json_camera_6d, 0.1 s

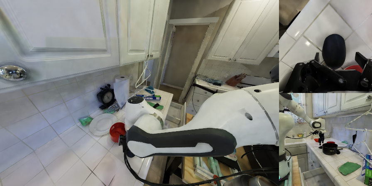R -50 326 486, -10 88 47, -96 4 -28, 88. Camera 584, 7 -86 -51
{"arm": {"position": [-0.050, 0.326, 0.486], "rotation": [0.261, 0.479, -0.838, -0.960, 0.041, -0.276], "gripper": 0.088}}

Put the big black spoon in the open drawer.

{"arm": {"position": [-0.055, 0.330, 0.501], "rotation": [0.247, 0.517, -0.820, -0.967, 0.069, -0.247], "gripper": 0.088}}
